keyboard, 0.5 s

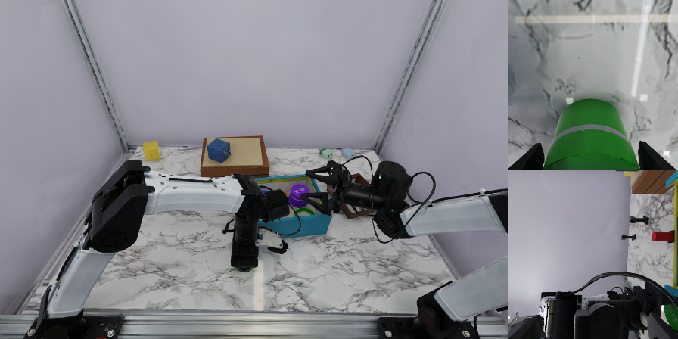R 147 437 458, -96 1 29, 1 100 0, 79. L -17 620 362, -4 100 -1, -1 -1 -100, 77. Camera 658, 1 64 76, 100 -1 0

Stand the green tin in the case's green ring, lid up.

L> a3 r15 s1 i1 l1
